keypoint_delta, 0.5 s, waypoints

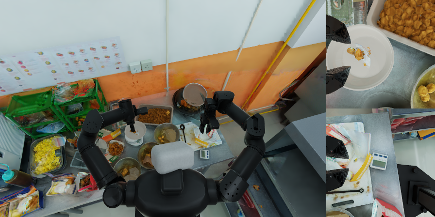R 277 1073 531, 2 97 -22, -99 0 -12, 19. L -239 1156 611, 0 100 0, 28 0 -96, 46. Camera 1268, -1 83 56, 100 1 0

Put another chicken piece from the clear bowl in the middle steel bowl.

R500500500505500501496500500 L501556500500501496498501505
